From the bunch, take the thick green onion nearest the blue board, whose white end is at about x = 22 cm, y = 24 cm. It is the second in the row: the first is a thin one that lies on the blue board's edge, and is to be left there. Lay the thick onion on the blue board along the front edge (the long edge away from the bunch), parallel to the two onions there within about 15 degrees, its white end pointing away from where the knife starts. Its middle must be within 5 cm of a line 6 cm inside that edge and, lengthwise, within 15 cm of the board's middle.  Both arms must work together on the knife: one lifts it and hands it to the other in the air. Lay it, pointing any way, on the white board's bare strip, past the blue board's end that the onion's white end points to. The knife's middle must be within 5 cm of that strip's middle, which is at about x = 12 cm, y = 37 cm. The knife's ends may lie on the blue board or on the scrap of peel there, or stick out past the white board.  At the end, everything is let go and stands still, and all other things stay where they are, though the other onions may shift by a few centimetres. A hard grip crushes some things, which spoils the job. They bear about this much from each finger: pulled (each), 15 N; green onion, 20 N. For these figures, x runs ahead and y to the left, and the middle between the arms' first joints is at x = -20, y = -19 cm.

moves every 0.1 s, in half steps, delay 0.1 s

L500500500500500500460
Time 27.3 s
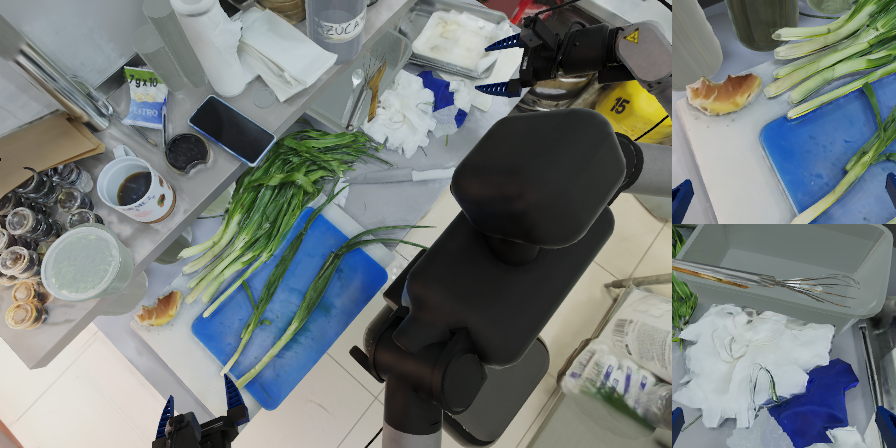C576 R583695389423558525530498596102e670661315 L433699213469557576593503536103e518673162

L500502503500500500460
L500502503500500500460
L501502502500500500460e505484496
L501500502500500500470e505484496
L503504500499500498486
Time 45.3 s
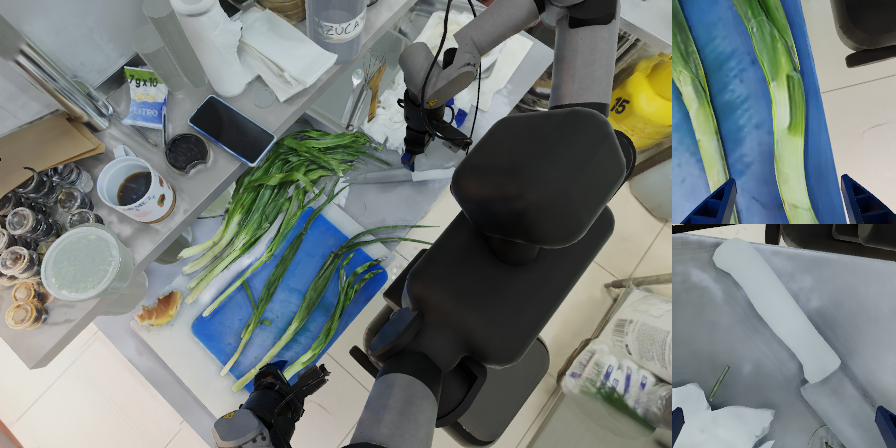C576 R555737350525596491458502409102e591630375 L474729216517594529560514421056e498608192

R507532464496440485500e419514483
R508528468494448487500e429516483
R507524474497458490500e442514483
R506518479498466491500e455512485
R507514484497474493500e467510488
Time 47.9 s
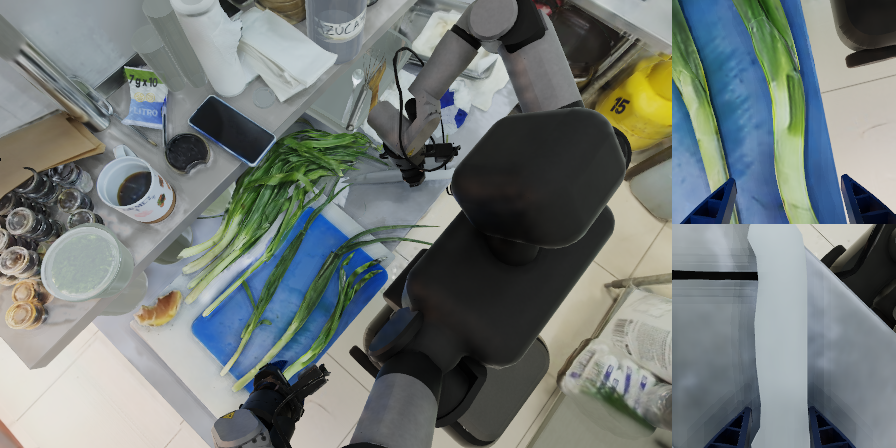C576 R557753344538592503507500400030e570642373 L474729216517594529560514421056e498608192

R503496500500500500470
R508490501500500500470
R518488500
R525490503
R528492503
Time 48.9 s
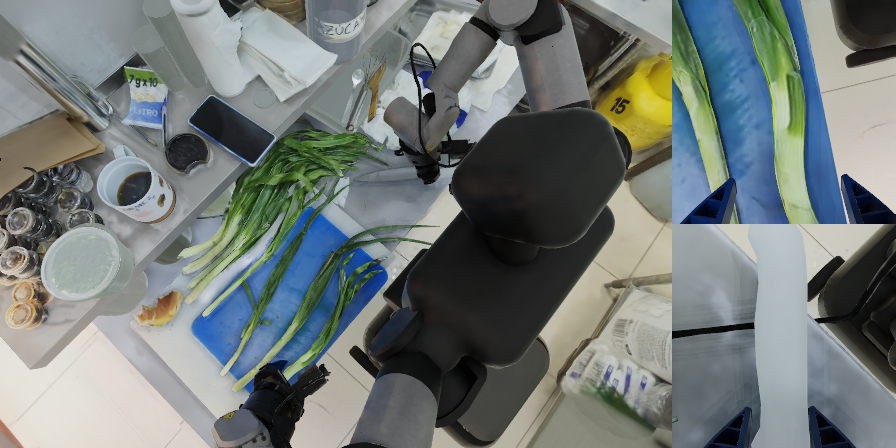C576 R566749345538592502507500400030e578639376 L474729216517594529560514421056e498608192

R525488503
R525488503
R517480502
R508472501
R504470499
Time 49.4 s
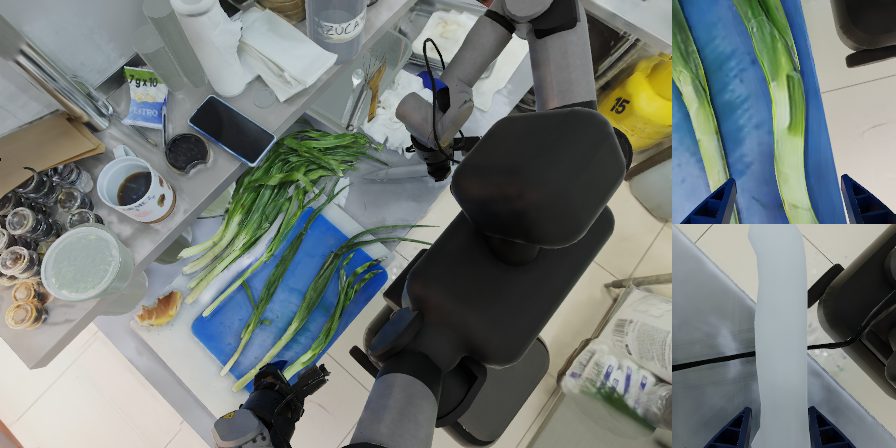C576 R571746345538592502506500400030e584637377 L474729216517594529560514421056e498608192

R503470500
R501478502
R500478500
R502472499
R500468500e511468491
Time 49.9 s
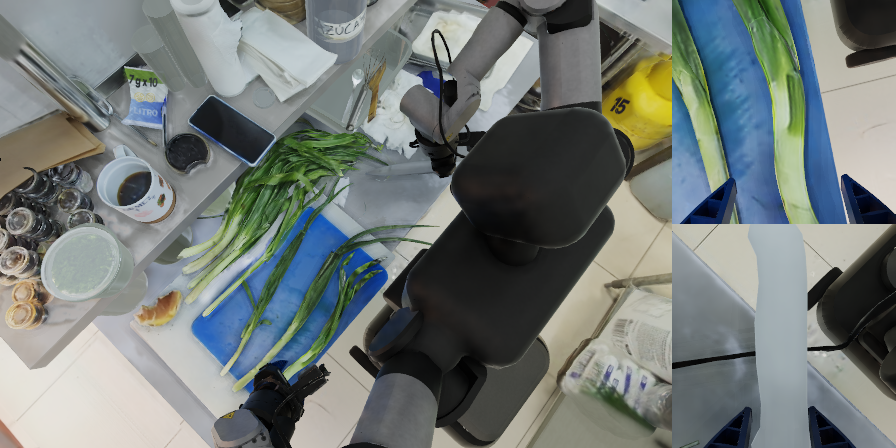C576 R572739345538592502506500400030e587633376 L474729216517594529560514421056e498608192

R498470501e511466488
R500470503
R501470502
R501478502
R498490501
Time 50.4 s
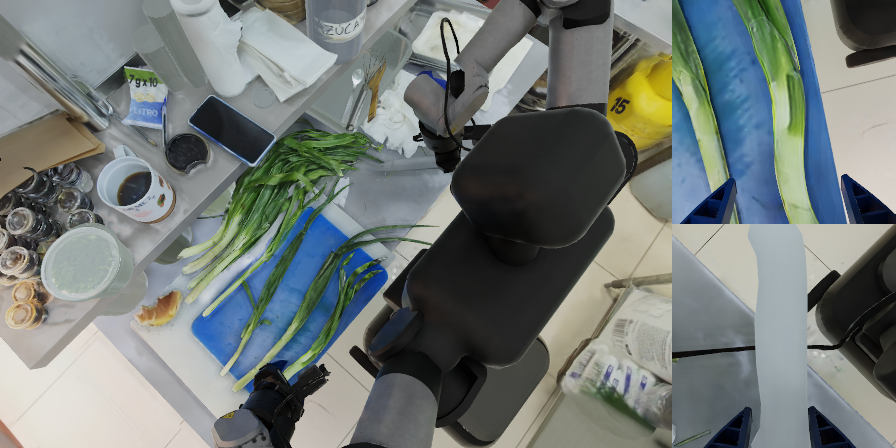C576 R573732345538592503506500400030e590627375 L474729216517594529560514421056e498608192

hold
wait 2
R499498496500502500490e502498499
R495496491498508501490e499496498
R489496483500514503490e493492495
R484494477503522503490e488488492
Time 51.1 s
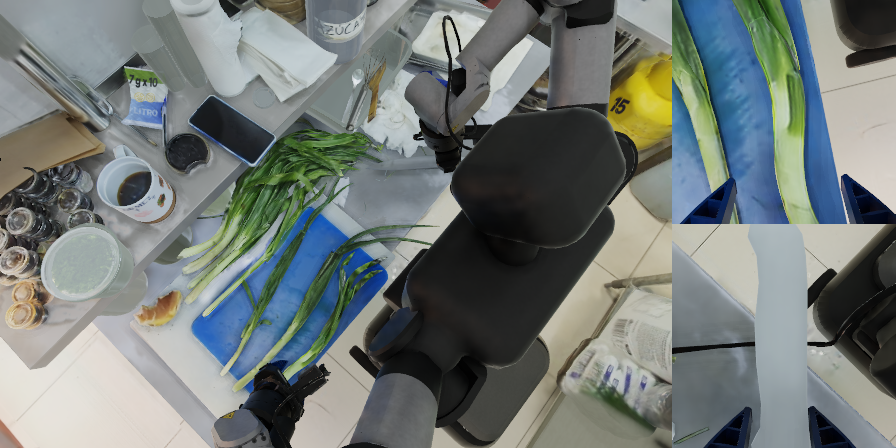C576 R572731344538593501503500400030e590626374 L474729216517594529560514421056e498608192

R478492469503530503490e484484490
R472490466501536504490e481480487
R468488461501540504490e482478484
R463486458503546503490e478474482
R458484454503550503490e475472476
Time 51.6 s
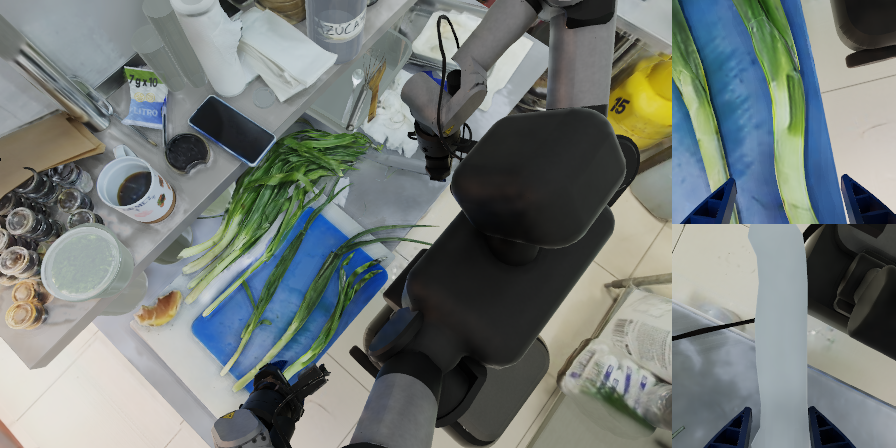C576 R566729334534594490471500404030e587621371 L474729216517594529560514421056e498608192

R455482454504554502490e477470475
R451480452504558502490e477468472
R445478452504562502490e479466468
R441476456504566502490e481464464
R437476458504566502490e483462463
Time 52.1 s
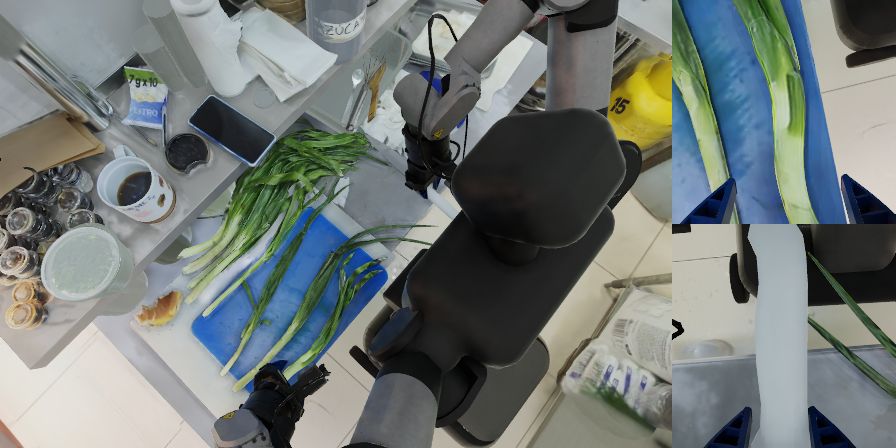C576 R554723320524594476425502434030e581614364 L474729216517594529560514421056e498608192

R434476461504566502490e483464460
R431476463504566502490e484464459
R429476467501566502490e489466458
R430474472500566503490e492468458
R431474479501564504490e494468458
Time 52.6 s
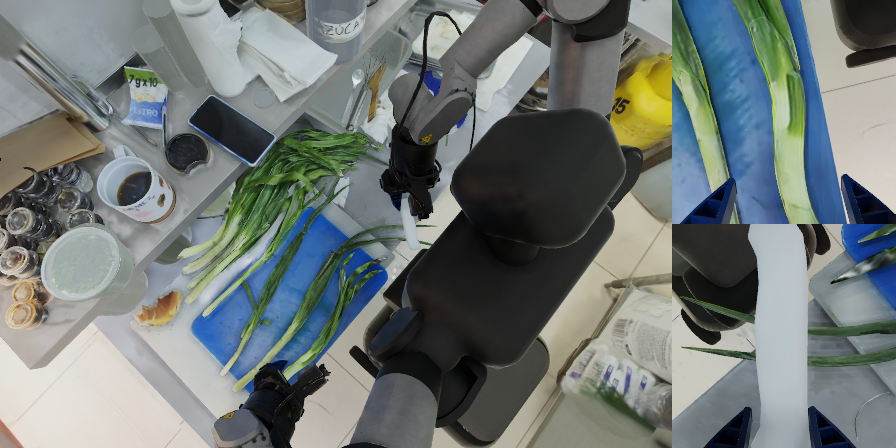C576 R538717309506594467400503491030e577605354 L474729216517594529560514421056e498608192

R431474482501558504490e496472460
R435476486498554504490e497476461
R437476489497550505490e498478463
R447478495498546504490e500480469
R451480496499538506490e501484473
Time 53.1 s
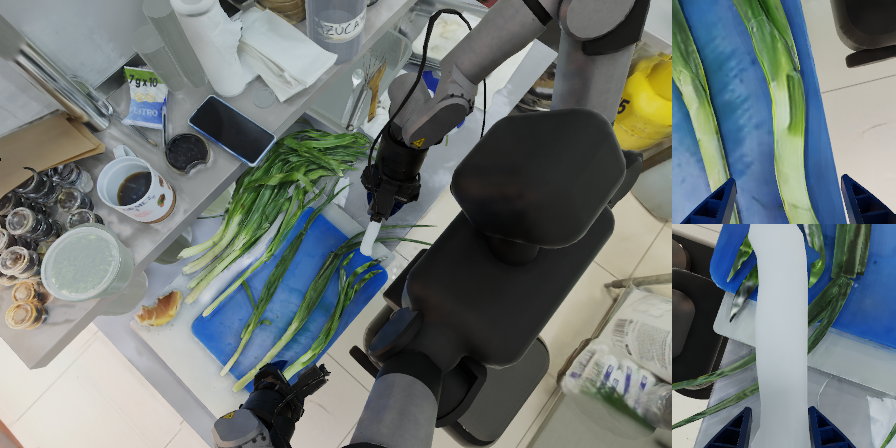C576 R521710304486594468411502545030e576598344 L474729216517594529560514421056e498608192

R459482497498530507490e502488477
R470486498498522504490e502490483
R483492501498512501490e501494489
R490496503e499498496
R494498505
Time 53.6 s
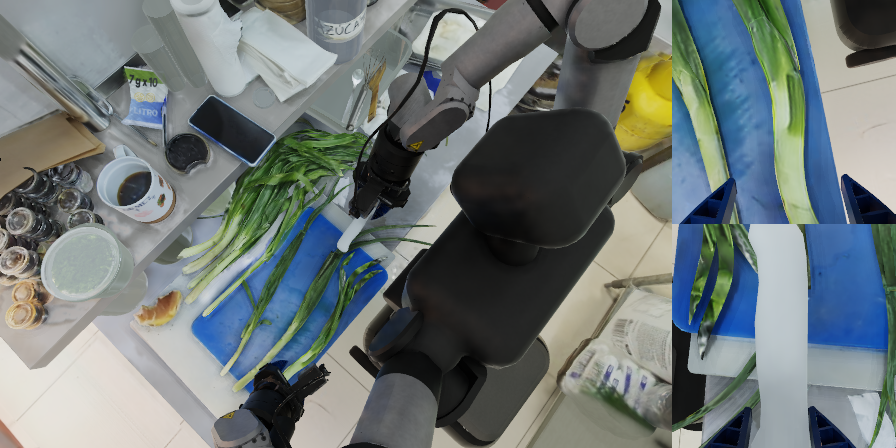C576 R515708303479593469419501559030e576596340 L474729216517594529560514421056e498608192

R494498502
R496498501
R496498501
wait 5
L502498506502498499500e498500501
L507494528506498495500e494500508
L518490557511496488500e484498515
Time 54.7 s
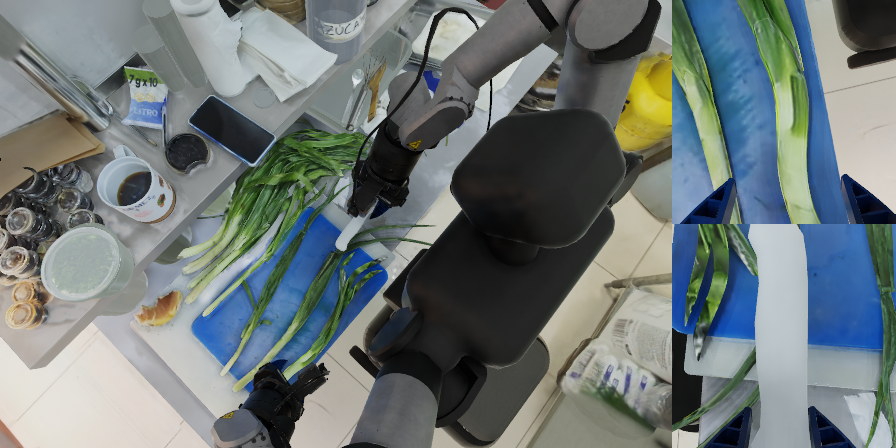C576 R514707304478593469419500559030e576596340 L474729217517594530561514422056e497608192

L530484584516496482500e475500523
L540478606521496475500e469502528
L549472620523494471500e464504532
L556464629526492466500e462508536
L563456634528492462500e459512536
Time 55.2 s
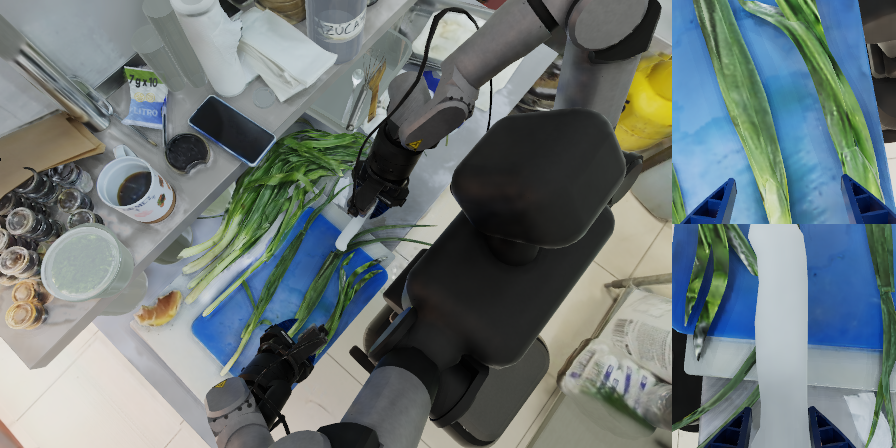C576 R514707304478593469419500559030e576596340 L482722243532582548569515429056e491608199

L565450630528492462500e460516533
L563446624527490460500e463518530
L557442614525490461500e466520528
L547444596523492465500e471520524
L539450577519492469500e474518519
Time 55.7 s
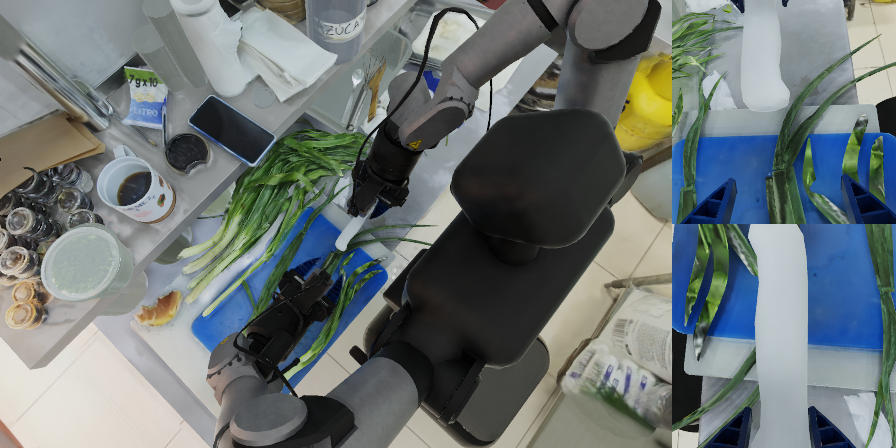C576 R514707304478593469419500559030e576596340 L496708275549554569579506439056e482611207

L527462553514494476500e482514512
L517478530509496485500e488510507
L507492512503498495500e494504502
L504498502
hold
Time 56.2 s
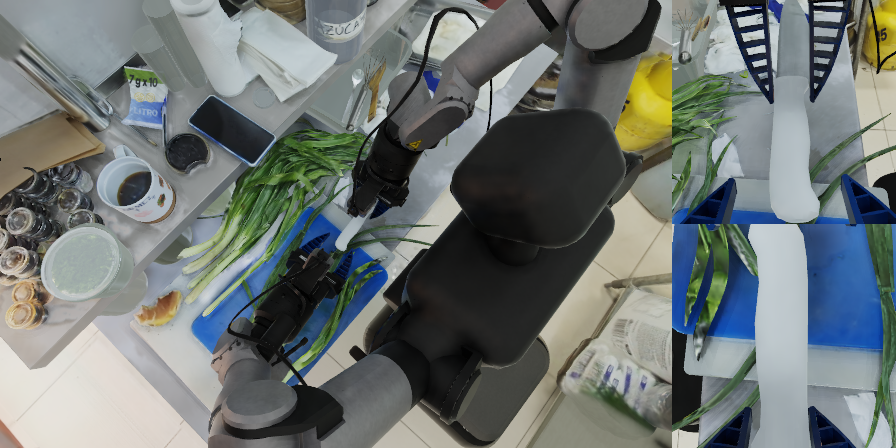C576 R514707304478593469419500559030e576596340 L500701285553540575582500442056e479614209

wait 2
L508506506500500500491
L511510514500500500491
L513510516502502499494
L511510514
L510512512
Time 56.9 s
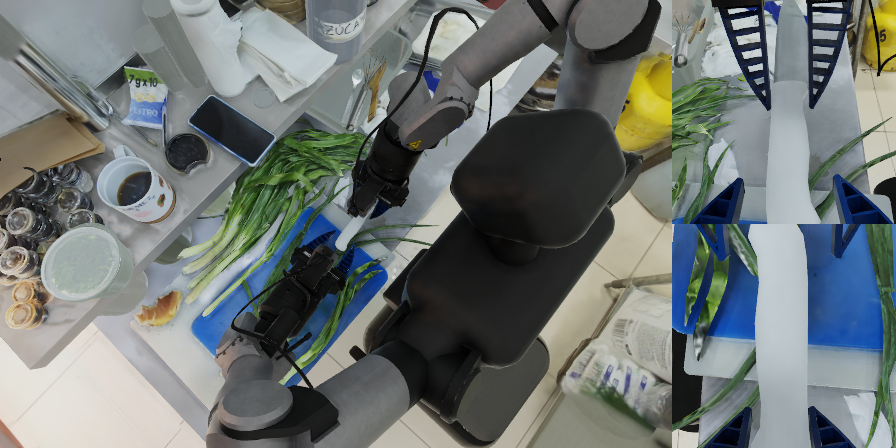C576 R514707304478593469419500559030e576596340 L502703288553540575581500442047e477616209

L509510511
L509508508
L508506506
L506504508
L506504508
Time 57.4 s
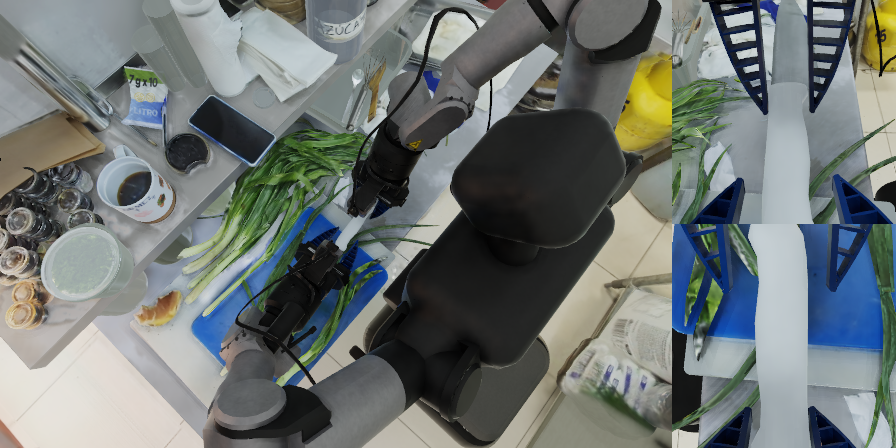C576 R514707304478593469419500559030e576596340 L504705290553540575581500442047e475619209

L506504508
L506504508
L506502508
L507502505
L507504505
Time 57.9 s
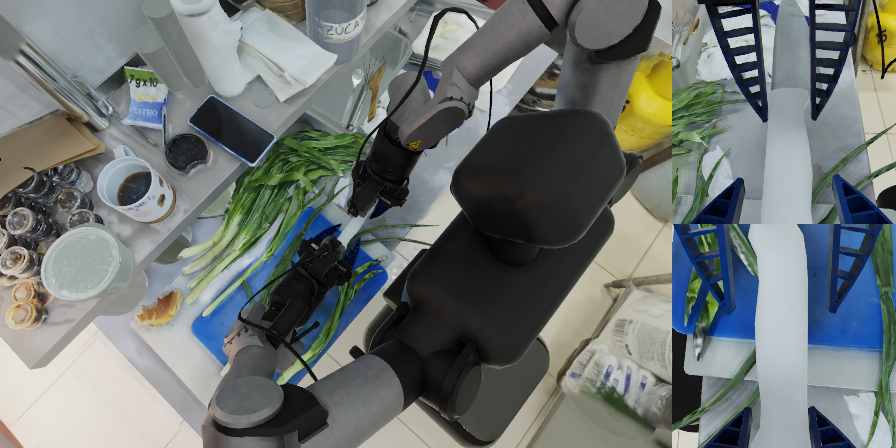C576 R514707304478593469419500559030e576596340 L506706292553539575581501442047e474620210

L505504506
L506504508
L506504508
L505502506
L505502506
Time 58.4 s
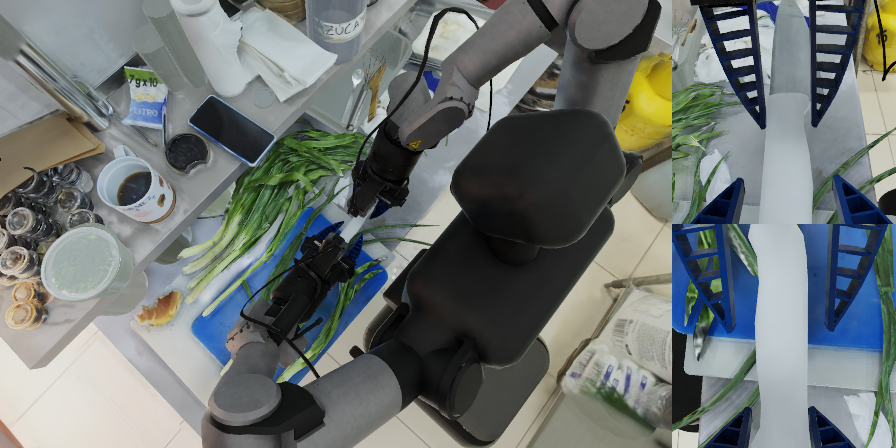C576 R514707304478593469419500559030e576596340 L507707294553539575581501442047e473621210

L505502503498500501460
L503502500499500498460
L500500500499500498468
L500500500500500500471
L500500500500500500471
